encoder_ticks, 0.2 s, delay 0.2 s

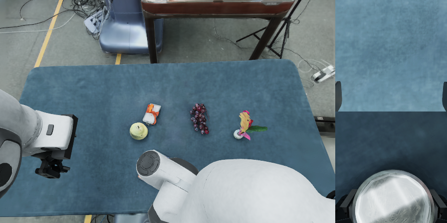R joints 0 14 35 -154 -30 149 136, 267 -46 22, -12 -23 -97, -89 46 0, 56. L joints 1 -40 0 -152 -1 112 45, 335 252 322, 0 -2 -100, -100 -2 0, 85. Camera 226 -27 851, 40 1 -91, 2 -100 -1
2052,2209,2444,294,1709,3742,3593,56,2054,1592,2053,317,2036,3322,2560,85

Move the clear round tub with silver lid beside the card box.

2013,2110,2494,268,1844,3708,3472,44,2054,1592,2053,317,2036,3322,2560,85
